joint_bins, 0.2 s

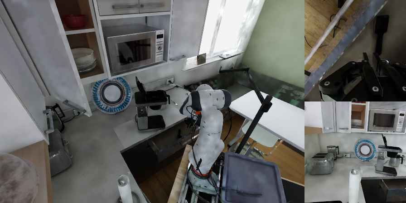R joints -30 6 -36 -149 30 158 -13, 176 -421 176, 15 -4 -99, 98 16 14, 16. Camera 72 612 1208, 35 -72 -60, -90 -44 0

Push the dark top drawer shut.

121 121 122 120 108 132 114 27
